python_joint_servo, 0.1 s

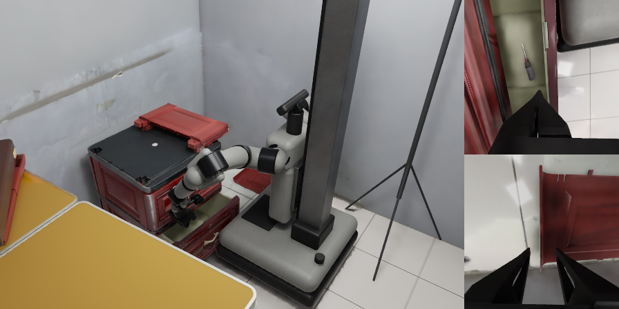R joints -19 82 -94 -94 -11 12 5, 51 -401 65, 9 -2 -100, 100 -2 9, 44. L joints 2 121 -24 -133 12 -8 -38, 278 325 263, -2 -26 -96, -99 17 -2, 0. Camera -600 1236 1483, 48 -67 -56, -82 -58 0
right.servo_j([-0.324, 1.432, -1.632, -1.641, -0.193, 0.216, 0.089])
right.gripper.move(0.044)
left.servo_j([0.033, 2.112, -0.415, -2.318, 0.216, -0.145, -0.660])
left.gripper.move(0.000)

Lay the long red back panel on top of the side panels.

right.servo_j([-0.257, 1.355, -1.583, -1.548, -0.180, 0.187, 0.095])
right.gripper.move(0.045)
left.servo_j([0.035, 2.252, -0.499, -2.379, -0.095, -0.206, -0.452])
